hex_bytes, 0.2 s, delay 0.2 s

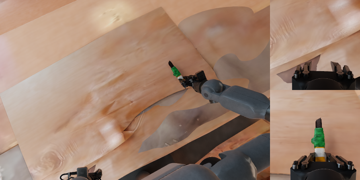R 276 1148 448, -28 82 50, 87 0 49, 26. L -214 1138 -65, -3 97 22, 99 0 11, 56. Camera 1210, 0 95 31, 100 0 0

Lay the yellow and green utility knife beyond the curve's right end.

7E395A844800800800E4F8008008008008008005E3
